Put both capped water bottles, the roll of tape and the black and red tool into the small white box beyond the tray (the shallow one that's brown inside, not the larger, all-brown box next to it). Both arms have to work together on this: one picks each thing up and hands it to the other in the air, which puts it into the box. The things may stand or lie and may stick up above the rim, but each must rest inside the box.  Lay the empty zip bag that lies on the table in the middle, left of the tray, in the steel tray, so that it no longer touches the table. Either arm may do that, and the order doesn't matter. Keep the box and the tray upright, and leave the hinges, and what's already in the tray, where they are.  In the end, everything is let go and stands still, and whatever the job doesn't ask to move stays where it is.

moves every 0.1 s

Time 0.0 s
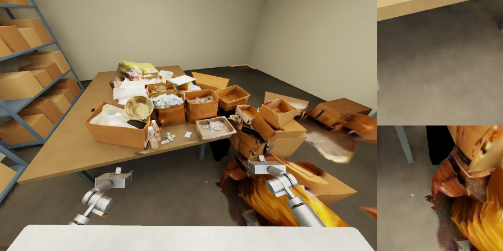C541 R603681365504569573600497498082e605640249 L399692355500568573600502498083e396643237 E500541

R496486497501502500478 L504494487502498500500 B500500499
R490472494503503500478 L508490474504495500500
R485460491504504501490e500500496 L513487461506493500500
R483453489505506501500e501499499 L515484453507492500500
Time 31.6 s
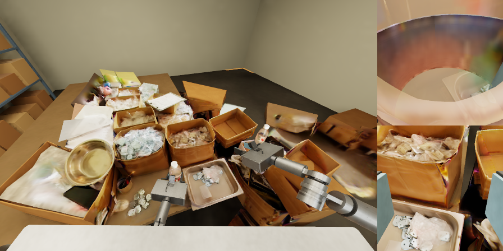C541 R556627353453546575585500553060e639615264 L481666341520531593598500479061e408639253 E500541

R444504477501480501500e489503511 L549490492500520500490e504501495
R444504477501480501500e488502514 L539491493500516500490
R443504476501480501500 L520495496500508500490
R445504477501481501500 L503498500e506502486
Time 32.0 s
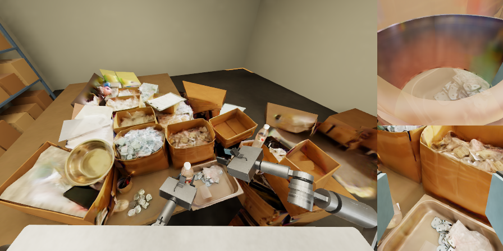C541 R531629343431544558565501576060e634615271 L494663339537531588592501461061e408639253 E500541

R446504478501481501500 Le508502480
R449504479502482500500e488483533 L498501501
R457503483501484500500e489480533
R466503486501487500500 Le507501485
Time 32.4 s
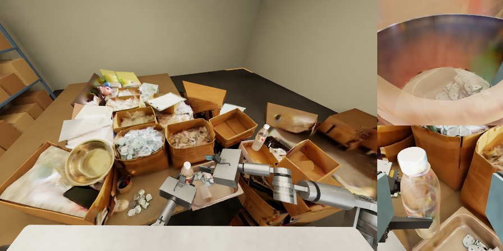C541 R511631335418543539543501590060e629610282 L494663339537531588592501461061e410640249 E500541

R482500493501494500500 Le508501483
R495500498e499493507
Re502494504
hold
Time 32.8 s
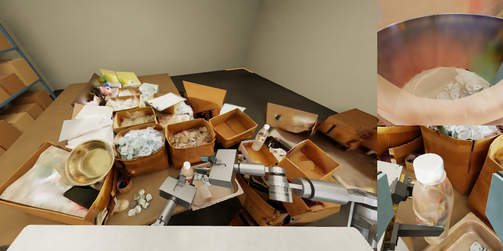C541 R507631333417543536540501591060e627608286 L494663339536531588592500462061e412640246 E500541

hold
hold
hold
hold
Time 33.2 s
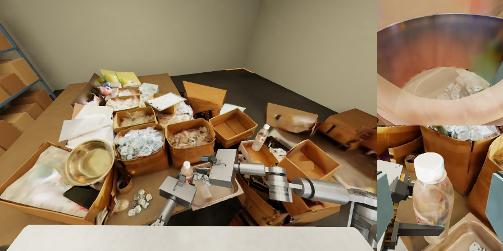C541 R507631333417543536540501592060e627608286 L494663339536531588593500462061e412640245 E500541

hold
hold
hold
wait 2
R492503502500500500487
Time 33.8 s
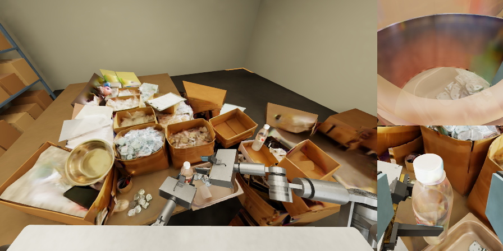C541 R507631334417543536540500592056e626608286 L494663339536531588593500462061e412640245 E500541

R483506504500500500487
R475507504500500500493
R472509505e475503511
R475508505e478500511
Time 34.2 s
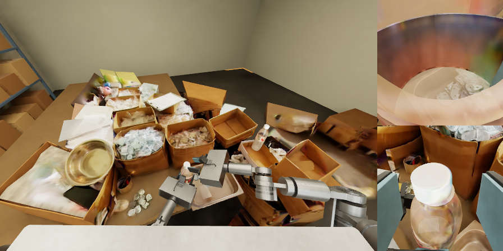C541 R497635336417543536541501591048e618610289 L494663339536531588593500462061e412640245 E500541

R478509504
R483506504
R488504503
R494502502500500500460
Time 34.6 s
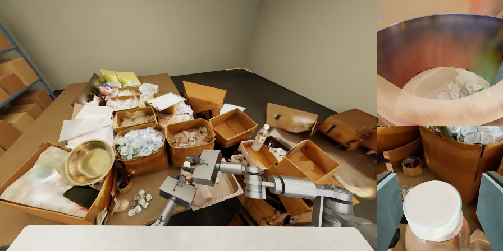C541 R491637338417543536540500591040e611611291 L494663339536531588593500462061e412640245 E500541

R498500501500500500460
R500499500500500500468
R500500500500500500470
R500500500500500500470
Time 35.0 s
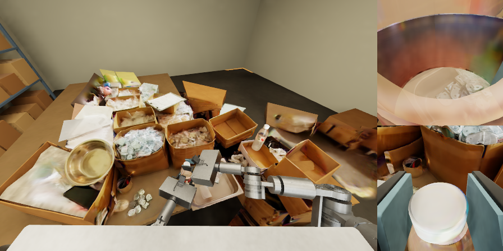C541 R491637337417543536540500592032e611611291 L494663339536531588593500462061e412640245 E500541

R500500500500500500470
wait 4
L500500500500500500522
L500500500500500500522
L500500500500500500516
